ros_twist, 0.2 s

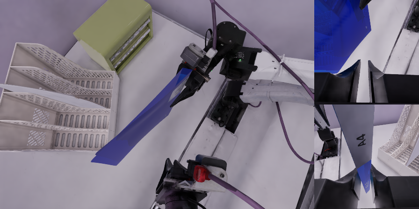R 189 -106 285, 18 98 1, 98 -18 0, 16. L 107 30 317, 43 -72 -54, -90 -38 -22, 15. Camera 150 21 736, 14 -21 -97, -85 -53 -1

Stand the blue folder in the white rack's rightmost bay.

right_twist: {linear: {x: -0.020, y: -0.103, z: 0.054}, angular: {x: -0.03, y: 0.01, z: -0.50}}
right_gripper: {position: 0.000}
left_twist: {linear: {x: 0.050, y: 0.017, z: -0.025}, angular: {x: -0.43, y: 0.01, z: 0.53}}
left_gripper: {position: 0.016}
